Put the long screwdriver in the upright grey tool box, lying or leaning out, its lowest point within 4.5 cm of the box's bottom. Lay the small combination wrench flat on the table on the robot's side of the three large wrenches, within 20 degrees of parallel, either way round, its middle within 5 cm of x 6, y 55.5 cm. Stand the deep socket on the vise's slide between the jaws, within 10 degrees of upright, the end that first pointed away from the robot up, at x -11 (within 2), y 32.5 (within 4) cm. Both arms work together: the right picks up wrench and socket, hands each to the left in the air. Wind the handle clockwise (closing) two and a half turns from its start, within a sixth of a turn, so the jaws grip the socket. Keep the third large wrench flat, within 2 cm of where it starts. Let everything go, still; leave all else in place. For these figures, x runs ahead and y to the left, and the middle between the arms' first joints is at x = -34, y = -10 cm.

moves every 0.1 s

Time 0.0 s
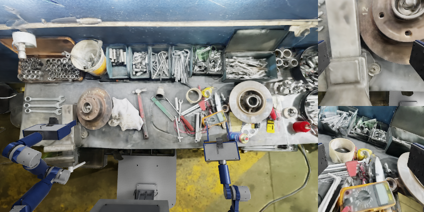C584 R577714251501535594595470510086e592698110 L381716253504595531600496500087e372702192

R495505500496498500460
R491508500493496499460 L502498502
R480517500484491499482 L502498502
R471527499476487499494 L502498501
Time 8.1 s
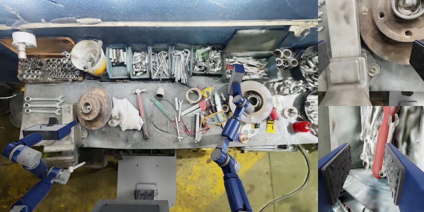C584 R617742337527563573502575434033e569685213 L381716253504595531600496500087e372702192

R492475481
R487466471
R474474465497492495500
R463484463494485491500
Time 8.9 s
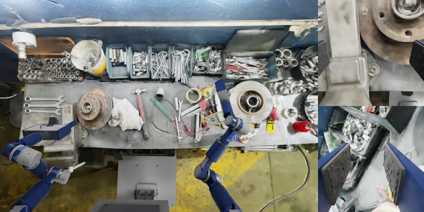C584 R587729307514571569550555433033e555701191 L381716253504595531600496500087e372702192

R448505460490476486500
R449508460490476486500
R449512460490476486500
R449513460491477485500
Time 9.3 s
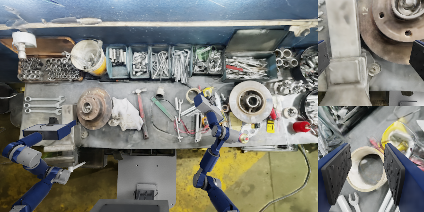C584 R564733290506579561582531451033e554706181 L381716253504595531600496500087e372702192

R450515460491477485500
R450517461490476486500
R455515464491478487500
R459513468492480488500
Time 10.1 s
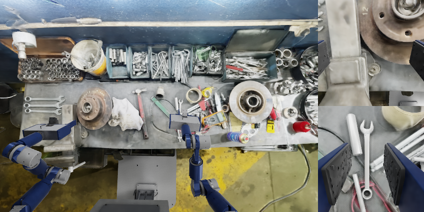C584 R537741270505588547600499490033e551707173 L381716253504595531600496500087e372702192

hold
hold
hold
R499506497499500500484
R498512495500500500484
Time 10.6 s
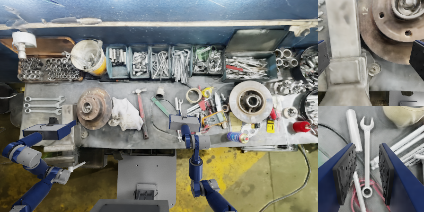C584 R536743268505588547600499491021e551708172 L381716253504595531600496500087e372702192

R497524490500500500494
R497534485
R498533488
R500529493
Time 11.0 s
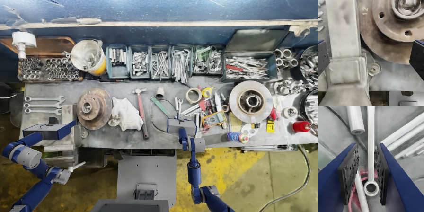C584 R534756264504588547600500491018e552710164 L381716253504595531600496500087e372702192

R500521497
R500514499
R500508500
R500506499
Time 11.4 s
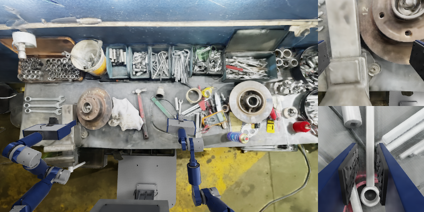C584 R534761264505588547600500490018e553710162 L381716253504595531600496500087e372702192

R500503499
hold
hold
hold
R500501499500500501483
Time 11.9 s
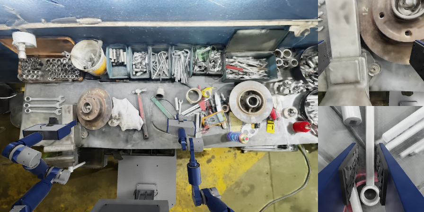C584 R534761264504588547600500491013e553710162 L381716253504595531600496500087e372702192

R500501499500500500483
R500500500500500500492
R500500500500500500492
R500500500500500500492
R500493500
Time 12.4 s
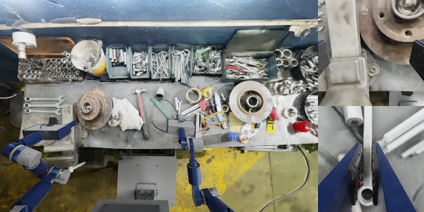C584 R534761264504588547600500491009e553710162 L381716253504595531600496500087e372702192

R500485500
R496468499500499500492
R493453499500498500492
R475453497501493501492
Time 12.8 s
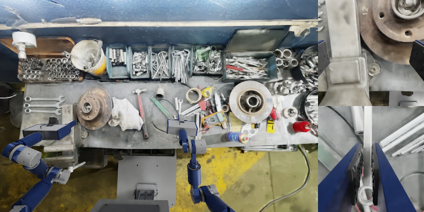C584 R532747262503589546600499494009e550709166 L381716253504595531600496500087e372702192

R458459493501488501492
R448468489501485501492
R442474489502484501492
R440476488502484501492 L501500500499498500460
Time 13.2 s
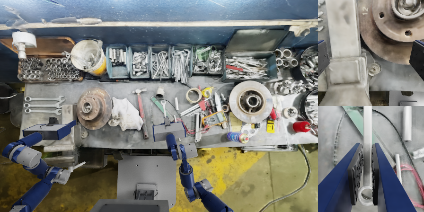C584 R509734258491588547599501517009e543706170 L381716253504595531600495500074e372702193

R440475488502484501492 L503500501498496500460
R440478487501483500492 L507498501496491499470
R439480487501483500492 L510497500495487499482
R438482488502483501492 L515496501493482499493
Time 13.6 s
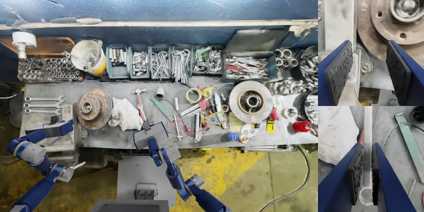C584 R482725253479587545591500542009e533700173 L385715253501597525598495517034e378700197

R438484487502483501492 L518496502490478499500
R438488487501483501492 L519495502490478498500
R436490487501483501492 L519495501491477498500
R442492488502485501492 L516495501492481499500
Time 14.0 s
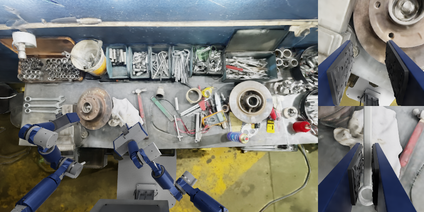C584 R458721248469586540579500561009e525694176 L392714253497599511588497547033e390695204

R447494489502486501492 L513496501494486499500
R464496492501491500492 L508497501496490499500
R478496495500495500492 L505498500497494500500
R490498498 L503499500499497500500
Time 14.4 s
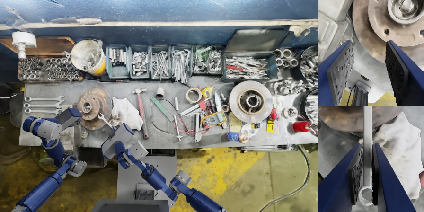C584 R441720245463586536569499573009e519689178 L396713253497600504580500560033e396692208

R498499500
hold
hold
L501498502e499498502
L505495510502501500500e496496505
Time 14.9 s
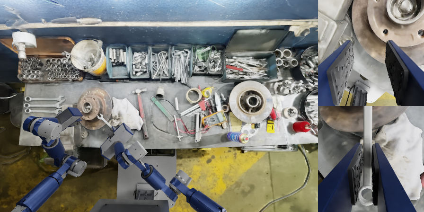C584 R441720244463586536568500573009e519688178 L397712254497600504580499560033e396691209

L511490518505502500500e492494509
L518486524507502500500e489490512
L523484526507502499500e486487515
L527483525507503498500e483484517
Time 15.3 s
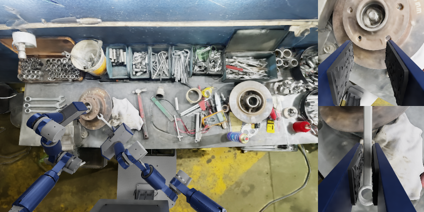C584 R441720244463586536568499573009e519688178 L406707264500599514581492558033e391686214

L531484521506503498500e481481518
L533486514503501497500e480478518
L532490507e480476518
L529494499498499498500e479475517
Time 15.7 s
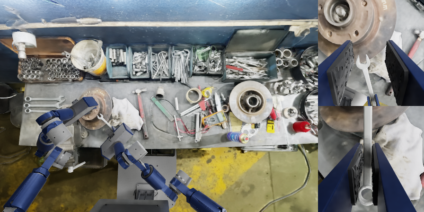C584 R441720244463586536568499573009e519688178 L421701269504598518581487557033e383677222

L524499492496497498500e479475515
L518503487494495499500e480475513
L513505483492494500500e482475511
L507506481492493501500e484477509
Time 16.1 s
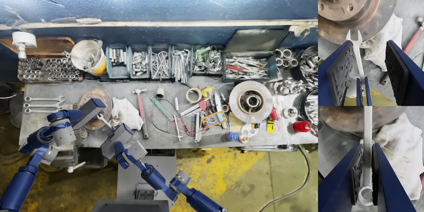C584 R441720244463586536568499573009e519688178 L428703263504600508576492565033e375666227

L503507481492492501500e485480507
L500506484493492501500e488483505
L499504488495494501500e492488503
L499502493497497501500e496493502
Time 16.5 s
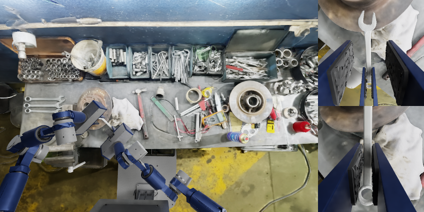C584 R441720244463586536568499573009e519688178 L429705256502600499569499572033e371660229

L499501497e499497501
hold
hold
hold
hold
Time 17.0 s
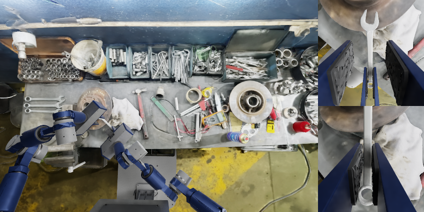C584 R441720244463586536568499573009e519688178 L428706256502600499569500573033e370660230

L502505499500500500491
L503511498500500500491
L505520495
L507528493e511531489
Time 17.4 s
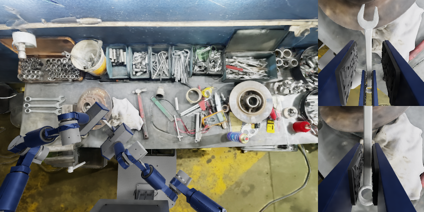C584 R441720244463586536568499573009e519688178 L430711255501600499568500573025e371663228

L505526495e513532488
L504522496
L502517498
L500513499
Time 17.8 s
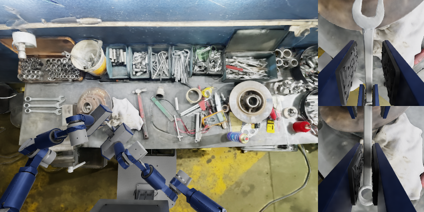C584 R441720244463586536568499573009e519688178 L431720254502600499568500573024e373672225

L500506500500500500476e506511494
L500502500500500500476e507509496
L501501500500500500490
L500500500500500500490
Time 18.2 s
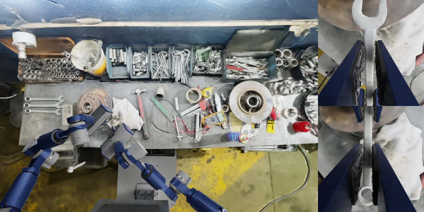C584 R441720245463586536568499573009e519688178 L431721254502600499568500573011e374674223

L500500500500500500490
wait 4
R500500500500500500529
R500500500500500500529
R500500500500500500511
hold
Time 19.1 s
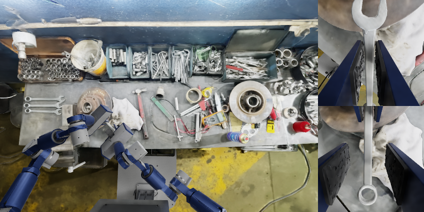C584 R441720245463586536568499573037e519688178 L431721254502600499568500573011e374674223

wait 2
R502496498 L494499505
R504491497 L489499509
R511485495 L474499512500497500490
R518480494500502500500 L457499514500495500490e474502492
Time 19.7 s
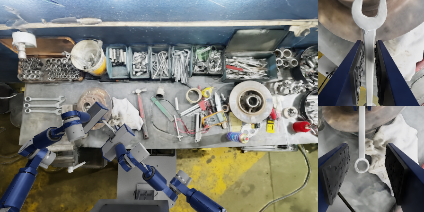C584 R444714243462585536569500573037e519689178 L423721258502600498566500575011e368674222

R525489501499505500500 L445501506500491499490e463506484
R531500509498506499500 L440502497500487499490
R539510516498509498500 L436503494499486499490
R543516521497511499500 L436503495499487499490
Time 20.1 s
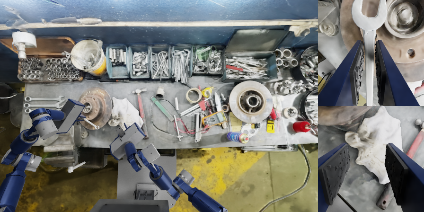C584 R458714247467586538576501565037e523691179 L396722258504600499551499586011e350675213

R545518523497511499500 L436503494499487499490
R545518523497510498500 L437503494499486499490
R545518522497510498500 L437503495499486499490
R546517523497511499500 L437503495499487499490
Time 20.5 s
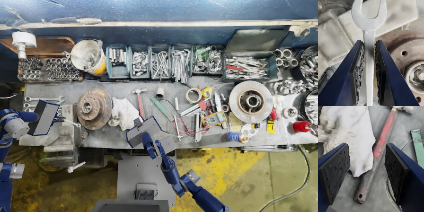C584 R478722257475589539586502551037e529695180 L369722257506600499533499594011e333674201

R546518523497511499500 L437502494500487499490
R545518522497511498500 L437502494500487499490
R545517522497511498500 L437506494499487499490
R545517523497511498500 L438509494499487499490
